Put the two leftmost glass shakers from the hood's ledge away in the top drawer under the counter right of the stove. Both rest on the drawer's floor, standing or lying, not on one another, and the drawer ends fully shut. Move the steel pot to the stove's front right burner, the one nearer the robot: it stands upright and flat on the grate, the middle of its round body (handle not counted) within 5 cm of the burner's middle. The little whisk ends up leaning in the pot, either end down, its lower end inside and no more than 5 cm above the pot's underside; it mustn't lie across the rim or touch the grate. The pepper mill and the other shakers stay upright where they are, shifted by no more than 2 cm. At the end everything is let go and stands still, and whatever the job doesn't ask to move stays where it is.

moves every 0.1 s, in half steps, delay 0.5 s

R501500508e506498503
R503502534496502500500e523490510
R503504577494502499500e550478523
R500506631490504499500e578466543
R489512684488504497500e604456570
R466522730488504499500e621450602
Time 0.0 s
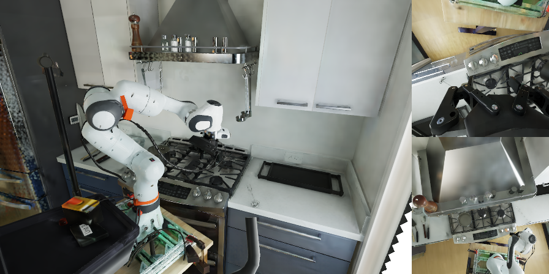C522 R504650522493598517423484561087e408554455

R433536763488502499500e624454632
R446532696490502501500e592466613
R417542705492502501500e582476630
R379552716494502501500e567486643
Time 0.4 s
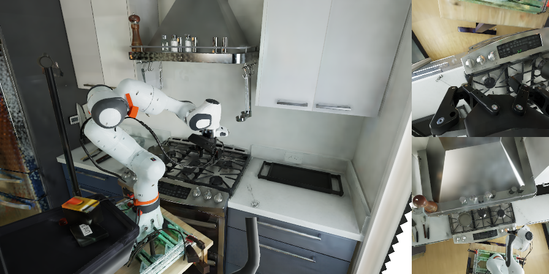C522 R503650535494599514423487562087e414551459

R323562737e554496658
R356552681e536500628
R332560665498500504500e520508632
R324564644499502506500e506514627
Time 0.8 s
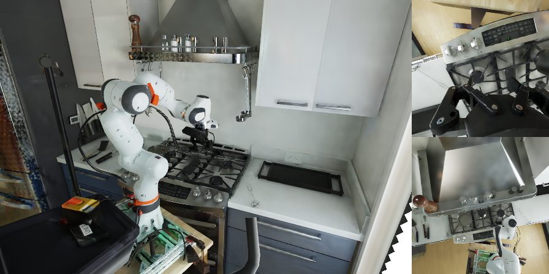C522 R491655567495600508422491562087e427546472

R307564633499502508500e497520622
R313560611499502508500e492522608
R362544579499502506500e492518582
R427526551500504504500e497514552
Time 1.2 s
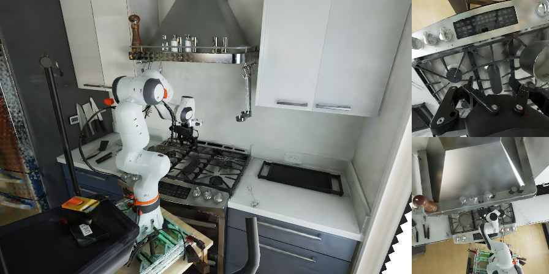C522 R466664595496600507421492561087e433546489

R475508532
R500498522
R504494516
R503494512
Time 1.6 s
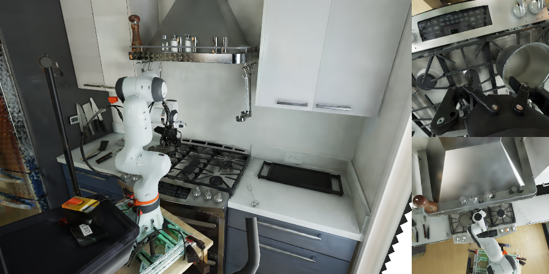C522 R438673610493600506420491560087e432547503

R501496512
R499498510
R497500506
R496500504
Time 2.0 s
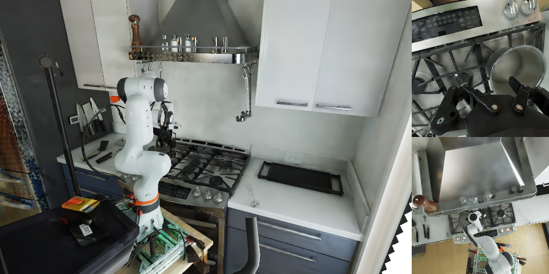C522 R435674612493600505421491560087e432548507

hold
hold
hold
hold
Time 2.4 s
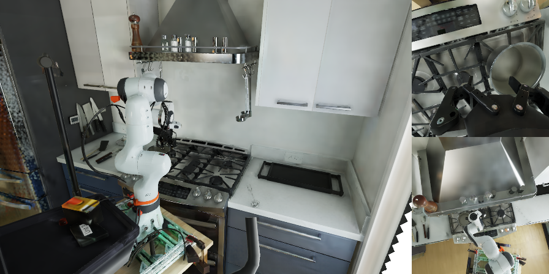C522 R435674614493600506421490561087e432549508

hold
R498516500500500500494
R496530500500500500494
R494546501500500500489
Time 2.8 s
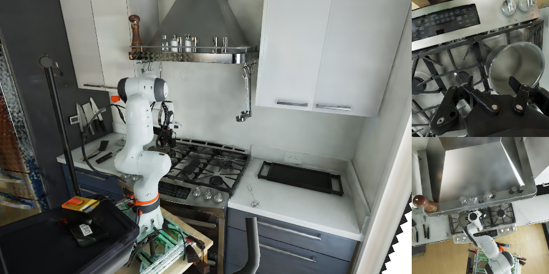C522 R435674614492600506422490562087e432549508

R492556501502500500494
R492560501502500500490
R490558499502500500495
R492542497502500500460
R494524497502500500460
R496510496502500500460
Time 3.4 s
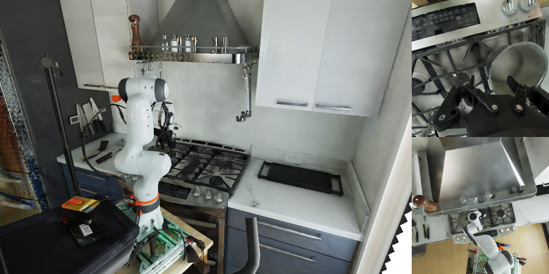C522 R434678614492600506422490561075e433550511

R498500496502500500460
R498498496502498500460
R498498496502498500461
R498498496502498500471
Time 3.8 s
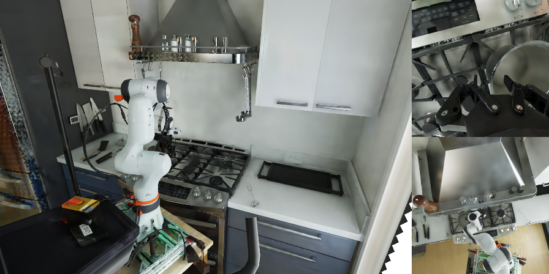C522 R433685615492600505422490562058e433551516

R498498496502498500481
R499498494502498500490
R501498494500498500493
R501498494500498500493
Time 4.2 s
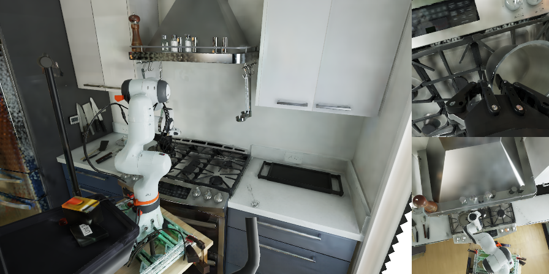C522 R433686615492599506422490562020e433552516

R501498494500498500493
R501498494
R501498494
R500498496
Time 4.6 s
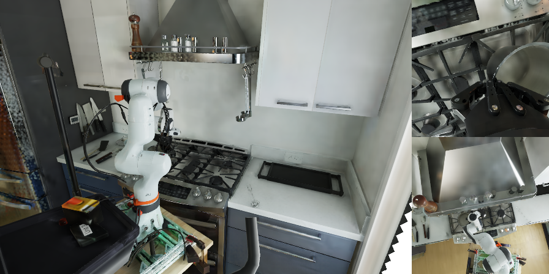C522 R433686615492599506422489562007e433552516

hold
R502476500
R502454500
R502432500
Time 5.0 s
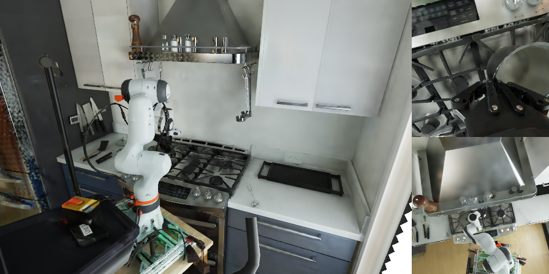C522 R433686615491599506422489561007e433551516

R502412502
R502422504
R501438508
R503456512
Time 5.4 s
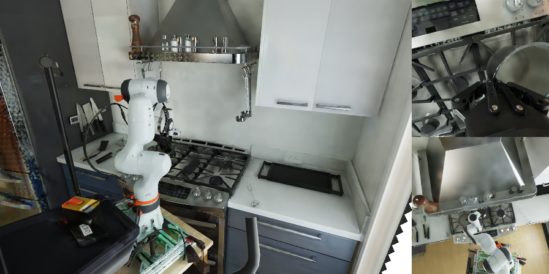C522 R433685614491599506421489561007e433551514

R503470512
R503474512
R503474512
R503474514
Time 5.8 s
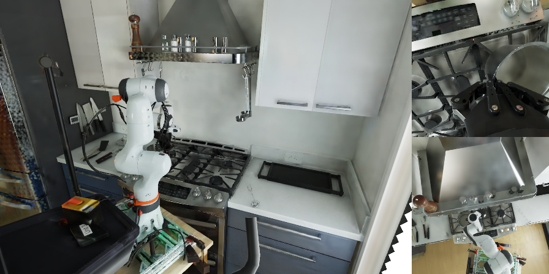C522 R433678613491599506421490560007e432549510

R503478514
R501486512
R499494506
hold
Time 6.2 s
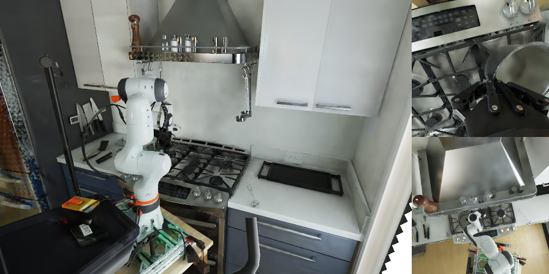C522 R433677613491599506421490560007e432549509

R500506500
R500506500
R500506500
R500506500
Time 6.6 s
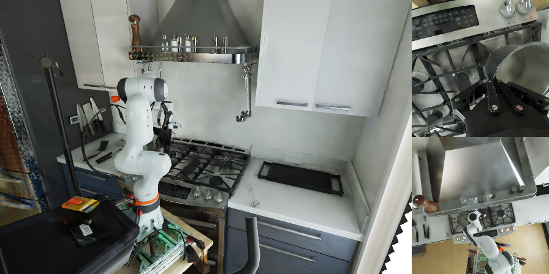C522 R433674614491599507421489560007e432549508

R500506500
R500506500
R500504500
R500504502
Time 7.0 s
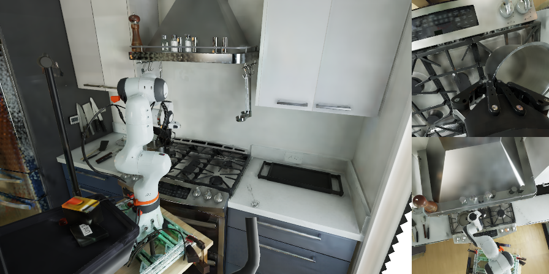C522 R433674614491599506421489561007e432549508

hold
hold
hold
hold
hold
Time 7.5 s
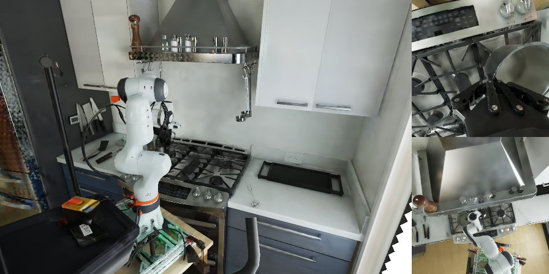C522 R433674614491599506422489561007e432549508

R525498492502502498493
R550498481
R590498462502504498493
R624498443502506498493
R652496426
R662492417502504500494
R663490411504504500493
R657490410504504500493
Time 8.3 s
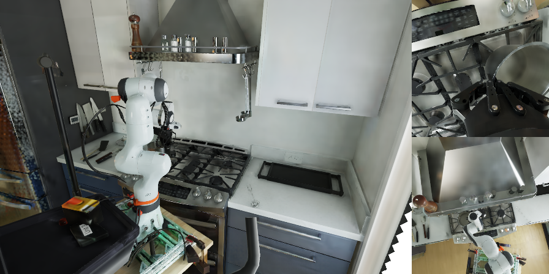C522 R437675613491599506423490563007e433549508

R649490409504504502493
R645490411502504502493
R645490413502504502493
R645490413502504504493
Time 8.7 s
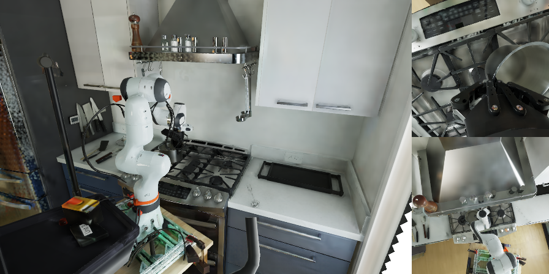C522 R462676604493600505425491566007e436548505

R647492415502504504493
R648492419502504504493
R649494428501504506493
R651498432499504506493
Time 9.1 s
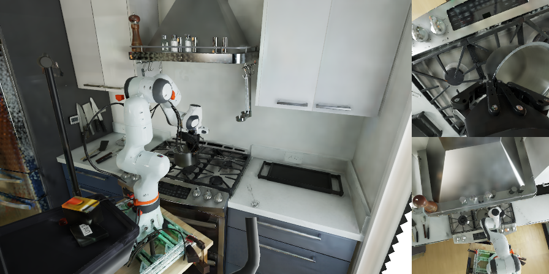C522 R487675593494600507429491569007e440548501

R638516441499502506493
R625534449499502506493
R583554470499500506493
R549570487499498506493
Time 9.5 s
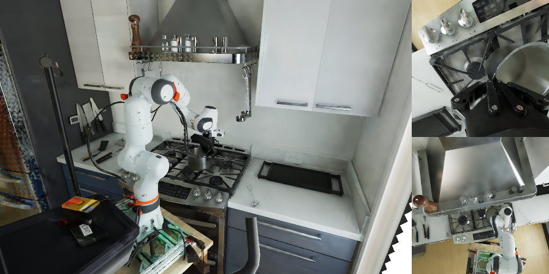C522 R510674580495600508432491572007e444548501

R520562500499496506493
R509550507
R507528509
R503516506
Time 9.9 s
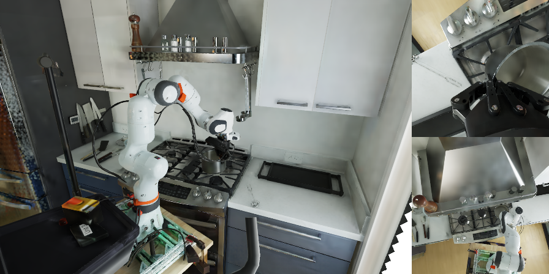C522 R530677570495600508434491575007e450550505

R502514502
R500514500
R500514500
R500514500
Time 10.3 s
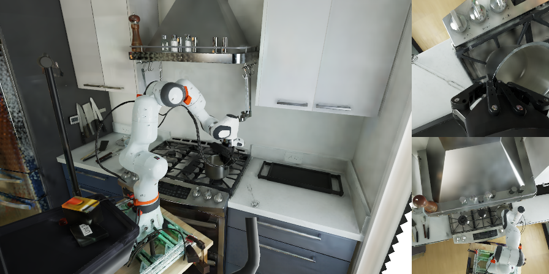C522 R533684570493600507434490575007e455553510

R500514500
R500512498
R500510498
R498508498
R498508500
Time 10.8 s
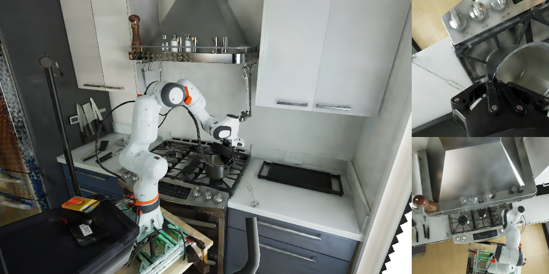C522 R533684570493599507434490574007e455553510

R498506500
R498504500
hold
hold
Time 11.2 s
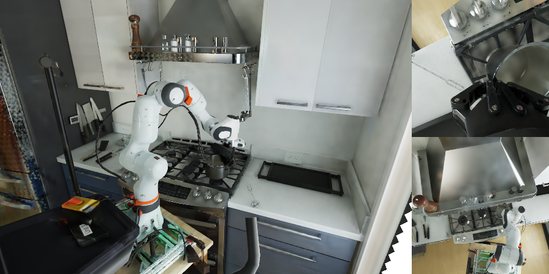C522 R533685570493599508433489574007e456554511

hold
R498500500500500500528
R498500500500500500528
R498500500500500500528
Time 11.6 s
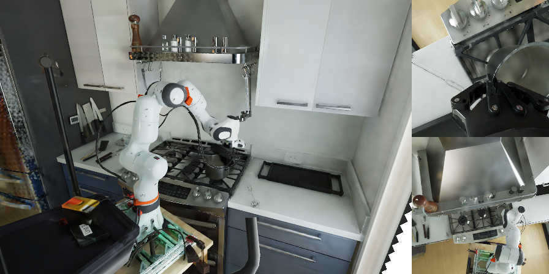C522 R533685570493599508433489574007e456554511

R498500498500502500525
R500498496500502500516
R502498496500502500507
R502498496
R502498496
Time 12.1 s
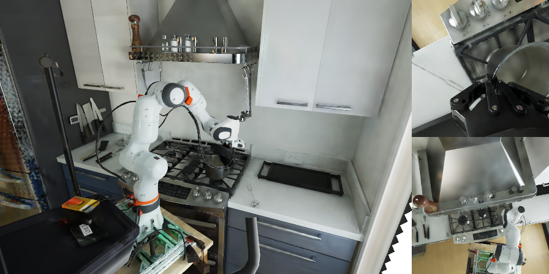C522 R533686570493599508433489573019e456554511

hold
hold
hold
hold
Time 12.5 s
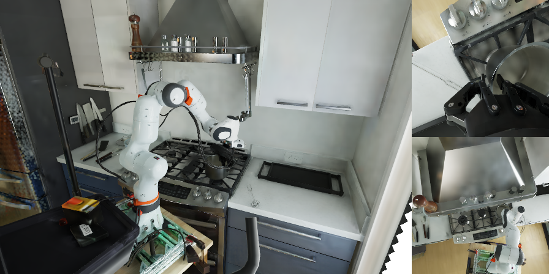C522 R533686570493599508433489574035e456554511

hold
R498470500
R498442500
R515406489
R527380474
R568410442492488501500
R604454415488478503500
R615512406480458504500
R615552410472442503500
R597578433465430505500
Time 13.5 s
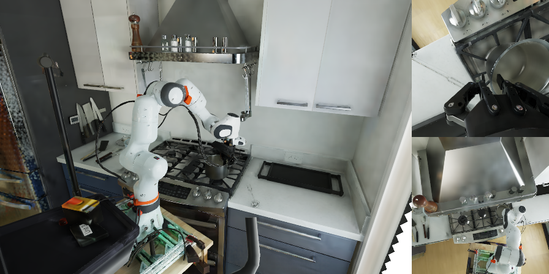C522 R536677570494599510434489574035e455553508

R581586453463426505500
R572584463463424505500
R570578464465424507500
R566570464467426507500
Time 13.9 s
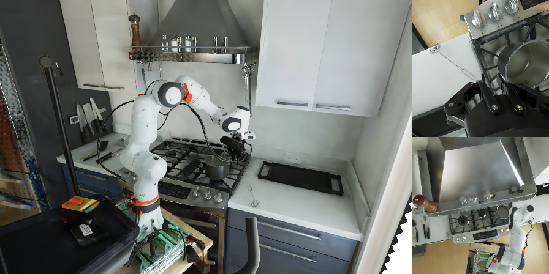C522 R550671558494600505425492565035e458554508

R564564462467428507500
R555552467471438505500
R549544474475446506500
R536528485484464504500
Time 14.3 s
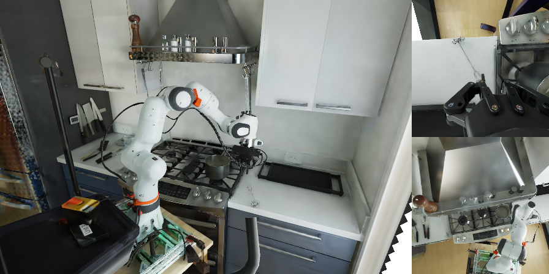C522 R561684551495599487407500536035e467561516

R527514492490476503500
R520504498494486501500
R514498497496490500500
R512498499496492500500
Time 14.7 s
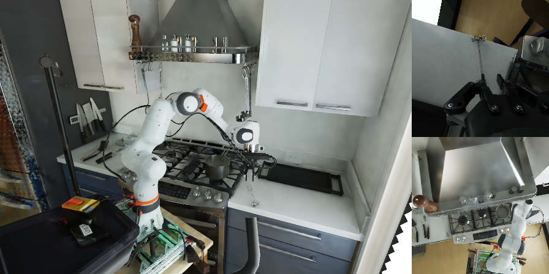C522 R568693546499596473400501507035e473568522

R510500497496492502500
R508500499498494502500
R504502498
hold
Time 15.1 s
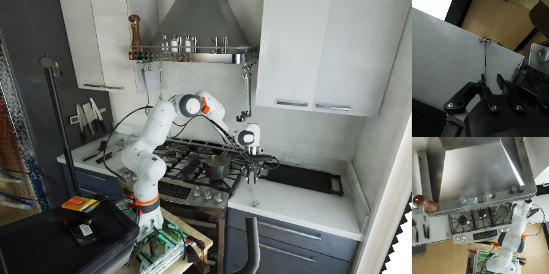C522 R570695545500596471400500500035e475571523

hold
hold
R496498500
hold
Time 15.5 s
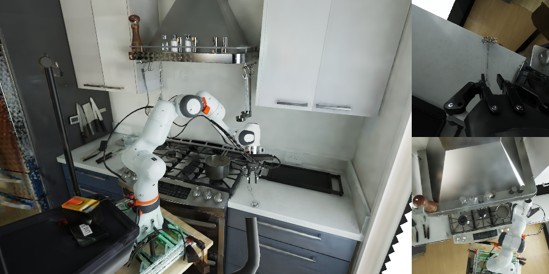C522 R571694545501595470400500496035e476571523

hold
hold
hold
R499526492
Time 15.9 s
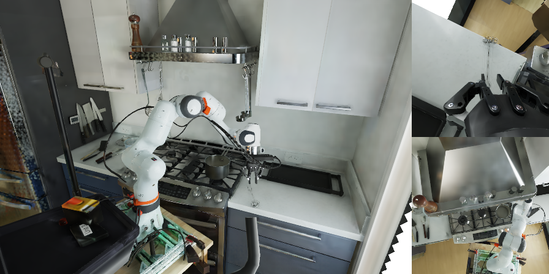C522 R571695545501595469400500496035e476571523

R500552482
R500582474500502498500
R503602470
R502596474502502496496
R502580480
R503550492504502496500
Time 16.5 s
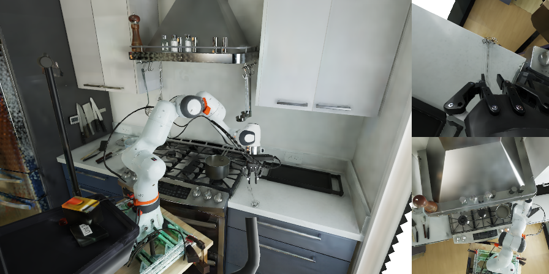C522 R571696544500595469400499496035e477573524

R502524502507502495500
R503508508507502495500
R503502510507502495500
R503502508507502495469
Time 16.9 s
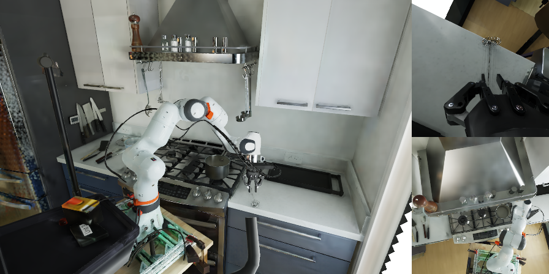C522 R571709539499594466400498497031e480577525

R503502508507502495469
R499502506506502497471
R496502502504504498482
R492502499504504500491
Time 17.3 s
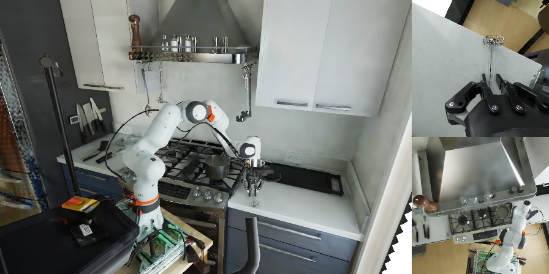C522 R571712538499594466400498497031e482579526

R492500499
R492500499
R492500499
R494500499
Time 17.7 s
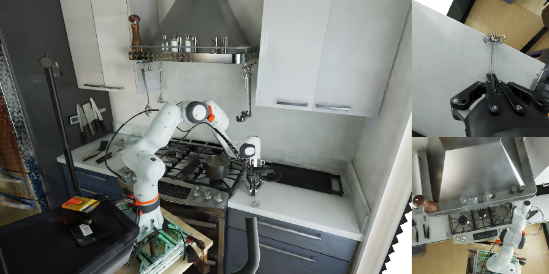C522 R572712539501595468400500496002e482579526

R496500502
hold
hold
R500480500
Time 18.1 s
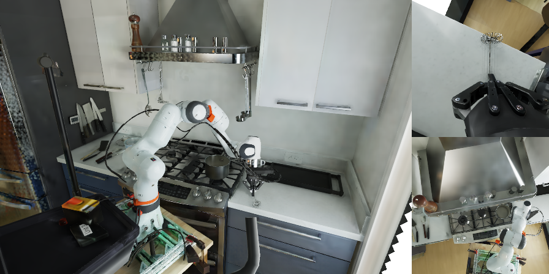C522 R572712539501595469400500498002e482579526

R500460500
R502430500
R500406498
R497400494
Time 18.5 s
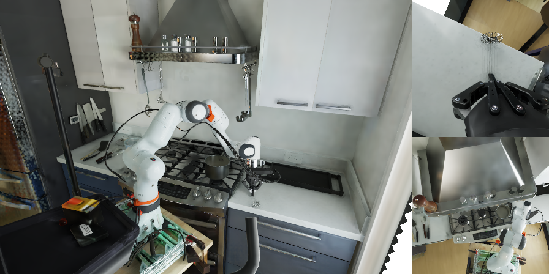C522 R571712539500595469400500498002e481578525

R495402489
R495430486494496501498
R496456482492496501498
R496478480490494503498
R498488480490494503498
